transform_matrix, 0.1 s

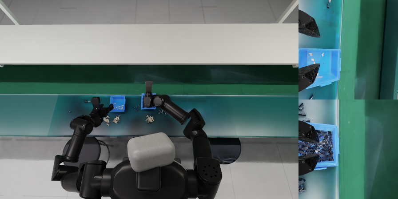R 582 14 102, 46 -1 -89, -1 -100 1, 24. L 513 339 136, 71 -5 -70, 1 -100 7, 60. Camera 33 -15 1297, 41 2 -91, 1 -100 -2
right matrix: 0.889 -0.009 0.459 0.582 -0.005 -1.000 -0.011 0.014 0.459 0.008 -0.889 0.102; gripper: 0.024
left matrix: 0.704 0.006 0.710 0.513 0.053 -0.998 -0.045 0.339 0.708 0.070 -0.703 0.136; gripper: 0.060

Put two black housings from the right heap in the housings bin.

right matrix: 0.889 -0.001 0.458 0.568 -0.002 -1.000 0.001 -0.015 0.458 -0.001 -0.889 0.129; gripper: 0.041
